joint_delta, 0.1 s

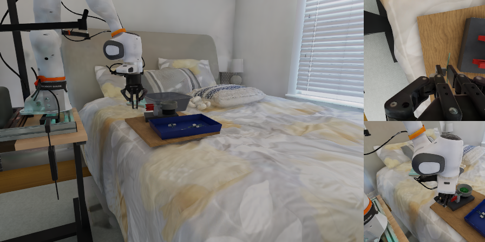R joints -2 8 -16 -156 17 163 60, 369 -128 113, 0 7 -100, 100 -7 0, 16. Camera 164 -1309 344, 35 90 -25, 93 -36 0

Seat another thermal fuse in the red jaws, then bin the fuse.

R546500501495499524601484
